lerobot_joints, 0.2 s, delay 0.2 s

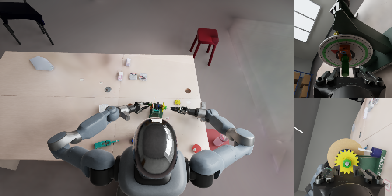R joints -10 36 -58 62 107 -36 -70, 482 -161 119, 17 99 -1, 20 -4 -98, 32. L joints 21 -36 36 -99 13 -13 12, 513 18 113, 46 -81 -37, -51 11 -85, 31. Camera -116 27 1247, 52 0 -85, 2 -100 1
{"right_j1.pos": -10.0, "right_j2.pos": 35.9, "right_j3.pos": -57.8, "right_j4.pos": 61.7, "right_j5.pos": 106.8, "right_j6.pos": -35.6, "right_j7.pos": -70.1, "right_grip.pos": 31, "left_j1.pos": 20.9, "left_j2.pos": -35.8, "left_j3.pos": 36.1, "left_j4.pos": -99.3, "left_j5.pos": 12.8, "left_j6.pos": -12.8, "left_j7.pos": 12.4, "left_grip.pos": 30}

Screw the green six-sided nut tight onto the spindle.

{"right_j1.pos": -9.5, "right_j2.pos": 35.7, "right_j3.pos": -58.9, "right_j4.pos": 62.1, "right_j5.pos": 107.6, "right_j6.pos": -35.2, "right_j7.pos": -69.7, "right_grip.pos": 30, "left_j1.pos": 20.2, "left_j2.pos": -35.9, "left_j3.pos": 35.8, "left_j4.pos": -99.3, "left_j5.pos": 12.0, "left_j6.pos": -12.8, "left_j7.pos": 13.6, "left_grip.pos": 0}
